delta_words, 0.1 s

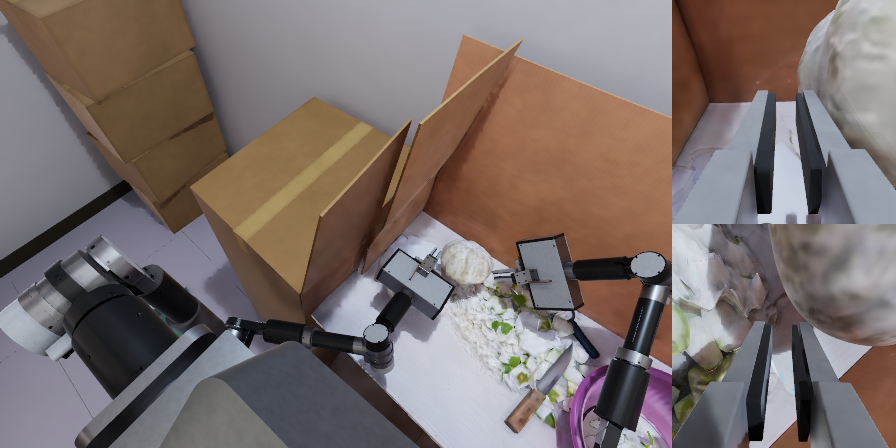R 396 770 376, -48 81 34, -24 -49 84, 8. L 248 757 427, 58 26 77, 78 8 -61, 8. Camera 882, 0 83 56, 100 0 0

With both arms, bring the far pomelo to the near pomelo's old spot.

R left 13 up 10 near 17 tipnear 4 cw 2 tipleft 4 open 1 L left 8 up 7 near 14 tipnear 3 cw 2 tipright 9 open 1
